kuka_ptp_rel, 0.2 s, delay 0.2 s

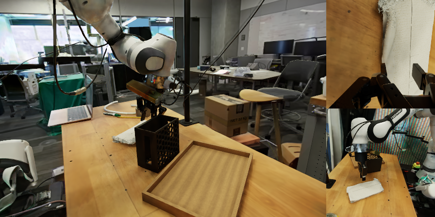R joints -1 29 27 -104 8 127 -14, 555 310 70, -18 27 -95, -50 80 32, 43. Camera 332 -384 353, 38 87 -30, 91 -41 -5

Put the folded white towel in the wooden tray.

PTP_REL {A1 -0.08, A2 0.05, A3 0.15, A4 0.03, A5 -0.05, A6 0.10, A7 0.14}
GRIP(43.6)
